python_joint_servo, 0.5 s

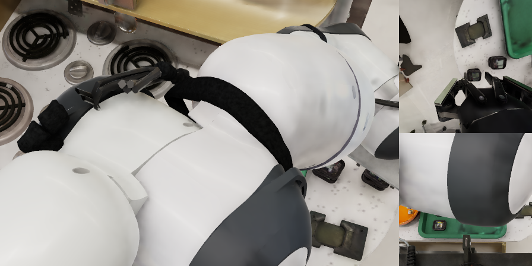R joints -19 75 -9 -63 12 136 -15, 656 -311 39, -2 1 -100, 28 96 0, 58. Camera 153 -209 954, 44 18 -88, 38 -93 0
arm.servo_j([-0.340, 1.300, -0.154, -1.108, 0.205, 2.378, -0.257])
arm.gripper.move(0.058)

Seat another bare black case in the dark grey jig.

arm.servo_j([-0.347, 1.318, -0.152, -1.085, 0.212, 2.388, -0.262])
